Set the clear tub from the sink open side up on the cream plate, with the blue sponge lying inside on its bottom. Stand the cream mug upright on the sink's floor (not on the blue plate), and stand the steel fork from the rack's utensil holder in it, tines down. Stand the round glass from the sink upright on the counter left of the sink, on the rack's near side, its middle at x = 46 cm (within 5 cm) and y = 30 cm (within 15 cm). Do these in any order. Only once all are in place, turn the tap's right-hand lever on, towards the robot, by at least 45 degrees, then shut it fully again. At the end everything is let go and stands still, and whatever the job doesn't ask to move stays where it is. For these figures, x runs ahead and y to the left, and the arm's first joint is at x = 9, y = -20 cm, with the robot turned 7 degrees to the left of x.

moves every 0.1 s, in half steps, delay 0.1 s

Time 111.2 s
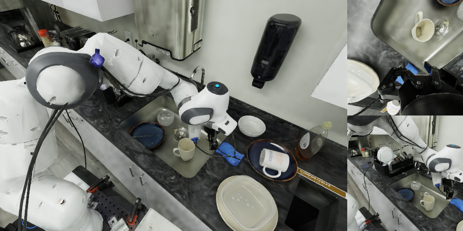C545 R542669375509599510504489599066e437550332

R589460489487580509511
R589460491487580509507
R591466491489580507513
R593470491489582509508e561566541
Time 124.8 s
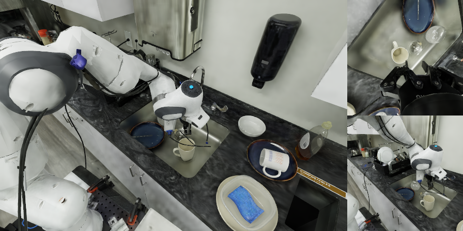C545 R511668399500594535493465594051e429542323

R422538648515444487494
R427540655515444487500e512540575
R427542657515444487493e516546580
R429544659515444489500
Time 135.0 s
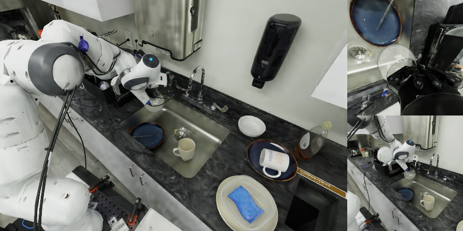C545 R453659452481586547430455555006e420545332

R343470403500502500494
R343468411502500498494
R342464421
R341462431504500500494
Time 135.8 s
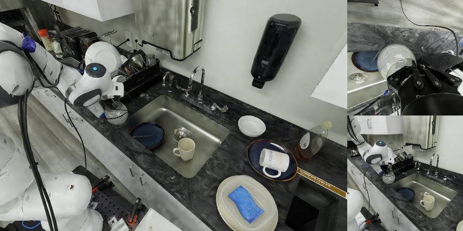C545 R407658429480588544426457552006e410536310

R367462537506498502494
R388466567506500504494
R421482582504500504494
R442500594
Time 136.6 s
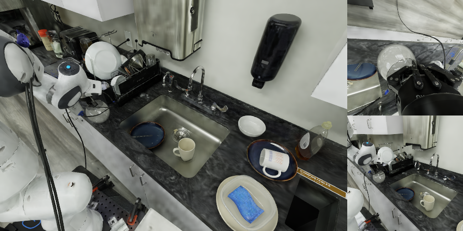C545 R382660434478588543423458548006e405538315

R484512545506504504494
R484504545506502504494
R485500543506502504494
R486498543506502504494
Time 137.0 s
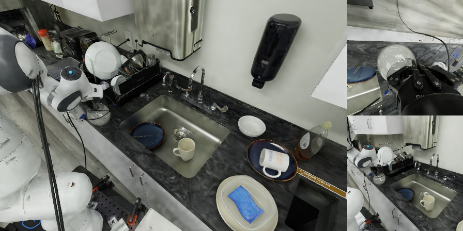C545 R382665434479588543423458549006e404539320

R488494543506504504494
R489492541506504504494
R491492539504504504494
R491492537504502504494
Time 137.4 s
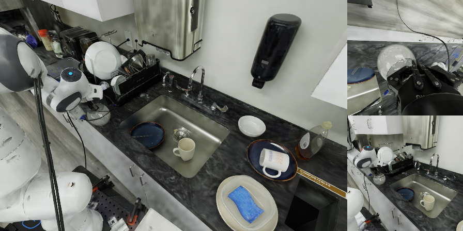C545 R382666435479587544424457548006e404540321

R491492537504502504538
R491492537504502504538
R491492535502502504536
R494492528502502504527
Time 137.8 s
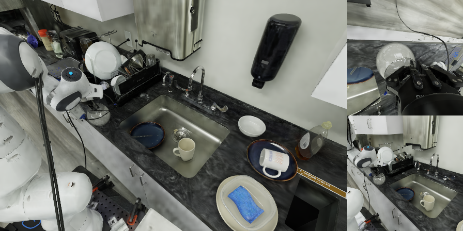C545 R381665438478587545424456548027e404540323

R497496516500502502518
R500498504500502502508
hold
R500498494
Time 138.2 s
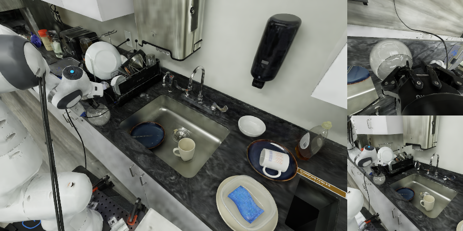C545 R380665441478586545425455548044e404541325

R498498494
R498498494
R498498494
R498498494
R500498494
R500498494
R500498494
R500498494
R500496494
R500498494
R500498494
R500498496
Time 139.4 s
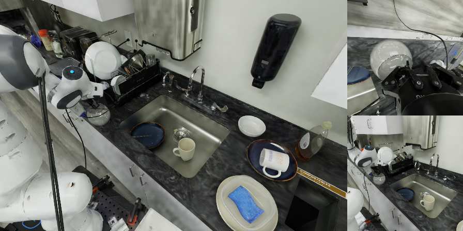C545 R380665440478586545425455549044e404541325

hold
hold
R500492496
R503482492
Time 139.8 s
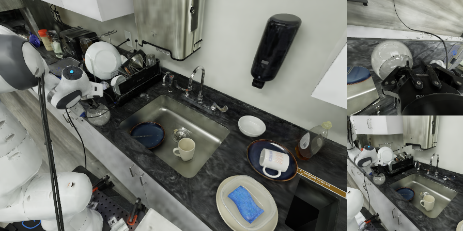C545 R380664440478586546425455549044e404540323

R508456481
R514432471
R520412474500500502500
R522402478502502506500
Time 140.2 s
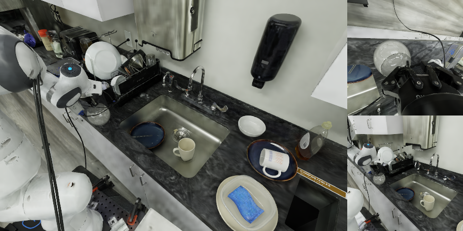C545 R381657438477586546426454549044e405538317

R515406511505506516500
R508414545506510527500
R501422582509514537494
R495424614513514543494
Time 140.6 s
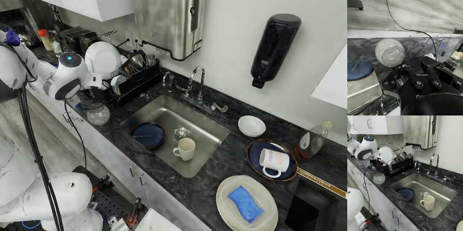C545 R383643440470582549435445552043e407536310

R492432624513514541493
R492444626513512537500
R495462614510510529500
R496472602508508525500
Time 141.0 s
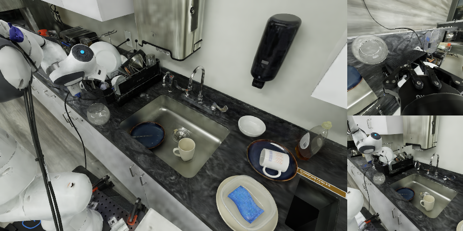C545 R381632453458571557453430553036e407537313

R500486580507504517500
R501492564505502510500
R504502548504500506500
R505506537
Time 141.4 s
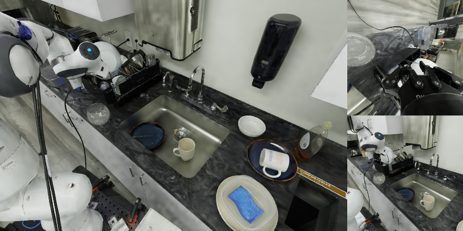C545 R380628460455566560461425553036e407538317

R506510531
R506510527
R506510525
R506510525
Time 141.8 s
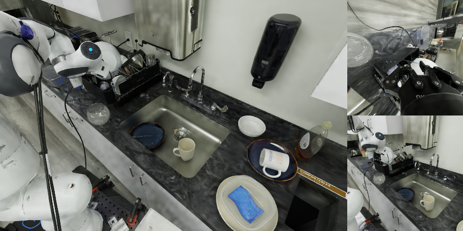C545 R380628461454566560461425553036e407538318

R504512522
R503510516
R499506510
R496500504
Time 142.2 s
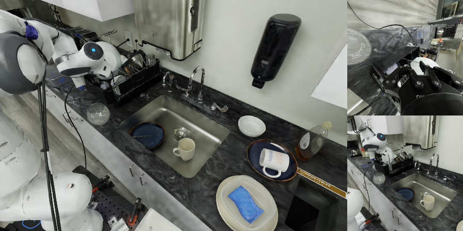C545 R382630464454566560461424552036e407539321

R496496498
R496496496
R496496494
R498498494
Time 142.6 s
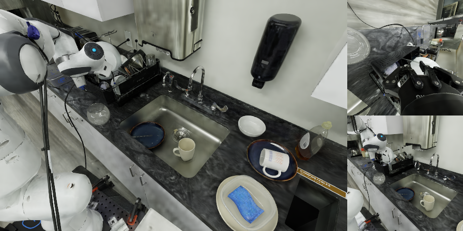C545 R381630464454565560460424552036e407540322

R500498494
R500498494
R502498494
R500498494
R500498494
R500500494
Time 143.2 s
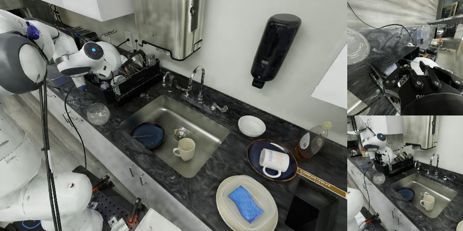C545 R381629464454565560461424552036e407540322

R500500494
R502502494
R502502494
R500502496
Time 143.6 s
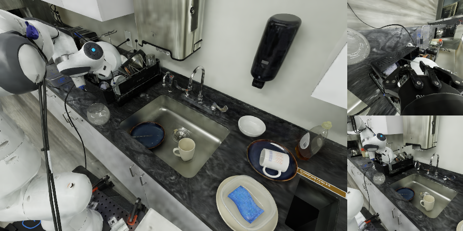C545 R381629464454565560461424552036e407539321

hold
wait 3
R495508508500502500500
R489518511500504500500
R476538526500506498494
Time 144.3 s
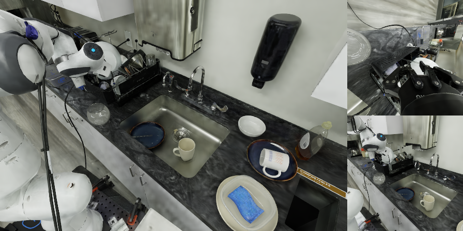C545 R381629463453565560461424552036e407539321

R465558541500508498494
R462566551502506496500
R465562559502504496500
R477548560
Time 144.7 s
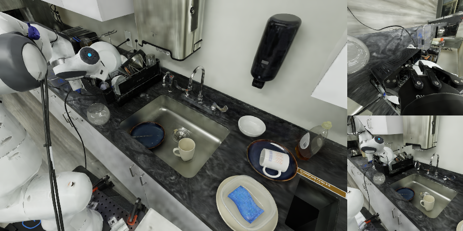C545 R375636465455566560463425554030e405541326

R485534557
R494520548
R497512538
R499506532
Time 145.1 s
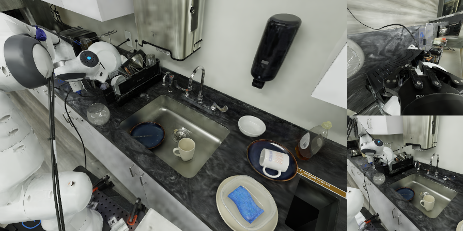C545 R373640469455566560463425555030e404544331

R500504526
R500504524504502496471
R500506524504502496471
R498508520502502498473
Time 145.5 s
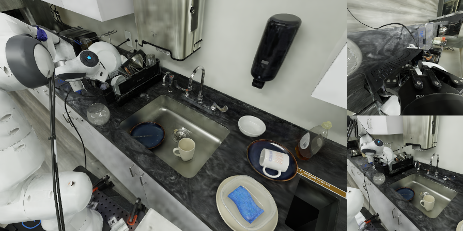C545 R374640470456566561463425554017e404544332

R499508516502500500483
R501504510500500500493
R504506504
R502504500
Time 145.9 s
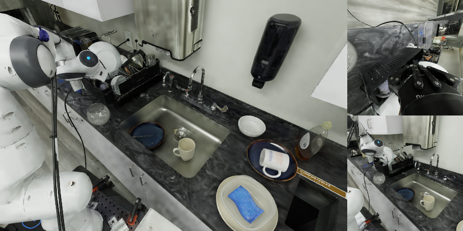C545 R373640472456565562463424553003e404545334

R502504498
R502504498
R502504498
R502504498
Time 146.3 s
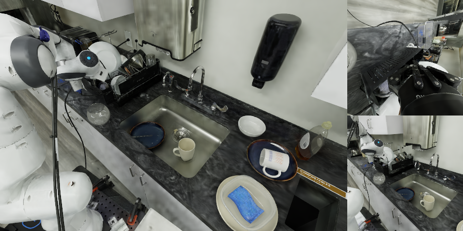C545 R373640472456565562463424553003e404545334

R502504498
R502504498
R502504498
R502504498
R502504498
R502504498
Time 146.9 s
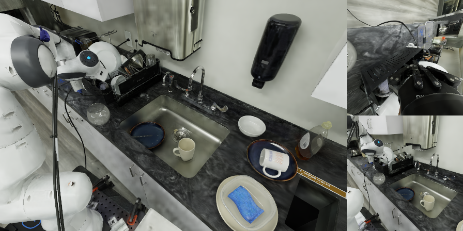C545 R373640472456565562462424553003e404545334

R502504498
R500504498
R500504498
R504494494
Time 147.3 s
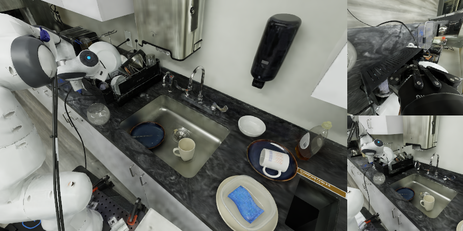C545 R373640472456565562462424553003e404545334

R507484489
R512464481
R518444471
R528412456
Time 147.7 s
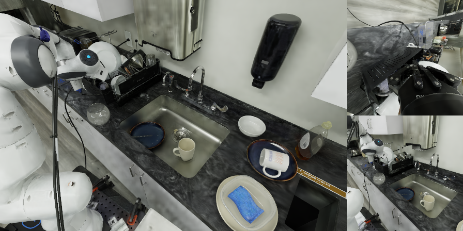C545 R374640473457566561462425554003e404544332

R533384440
R538362425
R541354413
R555366396
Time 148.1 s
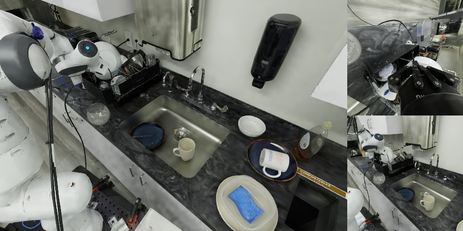C545 R380626469459567562461425554003e406541323

R565382385500496502498
R589412369496496500498
R606434358494496500498
R618452351492496499498
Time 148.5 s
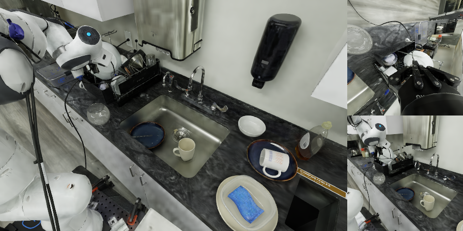C545 R391614459460567562460426554003e409536309

R624462350492496497498
R626468354492496497498
R624472359494494498498
R625480372492492497498
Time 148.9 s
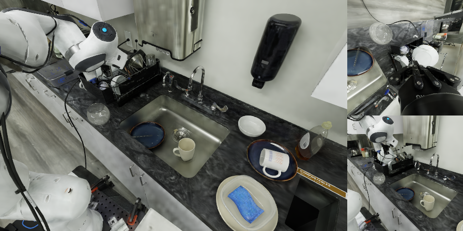C545 R413611442462572558457431558003e411535294

R626488382492488495498
R631498394493484493498
R632504404493482493498
R633512414493482493498
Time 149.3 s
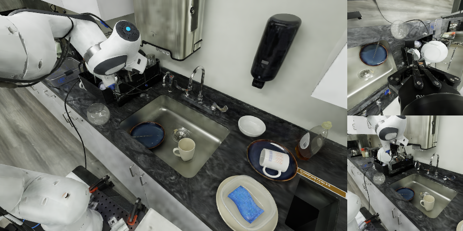C545 R439613425465579551453438563003e413535287

R634512425493480491498
R636516433493480491498
R637520439491480491498
R639526443491480493498
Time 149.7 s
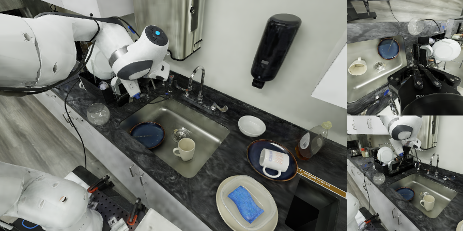C545 R462619412467584544446445564003e416535289

R641530445491480493498
R643534447491480491498
R643536447491478491498
R643538449491478491498
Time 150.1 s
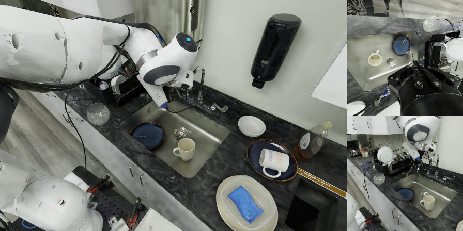C545 R485627402469588535440453565003e421536299

R642540451491478491498
R642544453491480491498
R640546455491480493498
R623548462493482493498
